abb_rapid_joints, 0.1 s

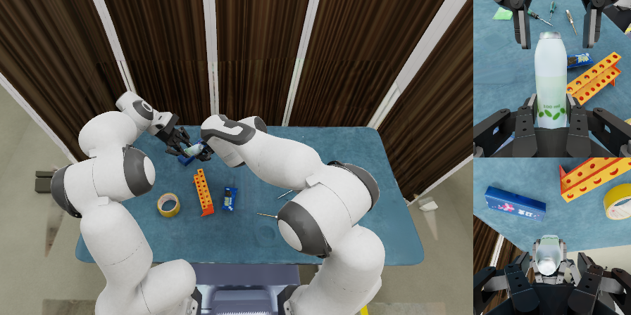R joints 33 13 2 -120 73 154 37, 534 164 230, 21 67 -71, -95 32 1, 62. L joints 23 26 -13 -104 -33 102 89, 561 224 180, -23 -67 -71, -95 32 1, 35. Camera -91 20 1133, 55 0 -84, 1 -100 1
T_ROB_R: MoveAbsJ [33.0,13.3,1.8,-120.1,72.6,153.6,36.9], vmax, fine, tool0;
T_ROB_R: g_MoveTo 62.0;
T_ROB_L: MoveAbsJ [23.4,26.1,-12.9,-103.9,-33.2,101.8,89.2], vmax, fine, tool0;
T_ROB_L: g_MoveTo 34.8;

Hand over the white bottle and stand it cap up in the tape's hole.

T_ROB_R: MoveAbsJ [33.5,17.3,2.5,-116.3,73.7,155.2,36.2], vmax, fine, tool0;
T_ROB_L: g_MoveTo 0.0;
